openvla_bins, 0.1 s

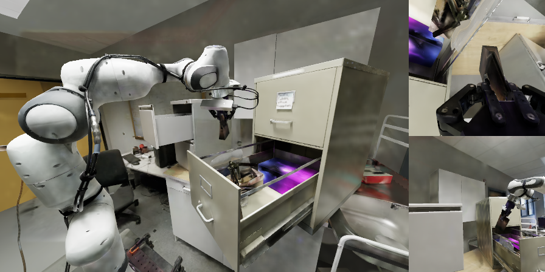R 101 -74 694, 19 69 70, -91 -15 39, 21. Camera 639, -5 -97 -24

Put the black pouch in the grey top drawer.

120 122 134 131 123 125 0
